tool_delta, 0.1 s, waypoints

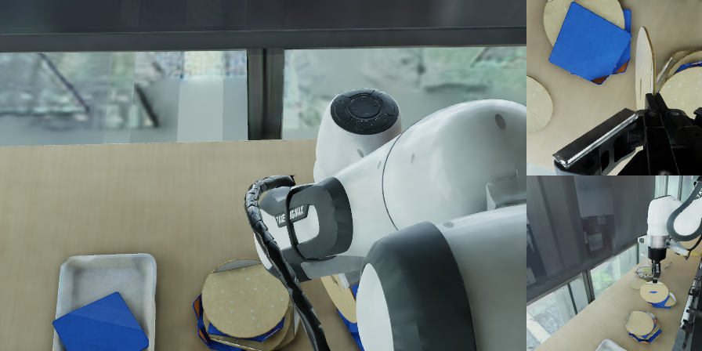R 100 1033 519, 0 100 0, -89 0 -46, 3. Camera 1211, 0 85 53, 100 0 0

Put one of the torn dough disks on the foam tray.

R498504500500501499499
